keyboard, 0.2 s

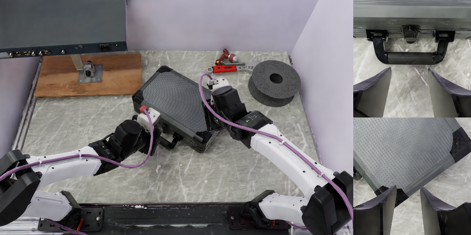R 139 792 471, -22 69 69, 95 -1 31, 34. L -66 867 441, 50 51 70, 81 -1 -58, 54. Camera 958, 2 86 51, 100 -2 0

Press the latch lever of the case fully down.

esc
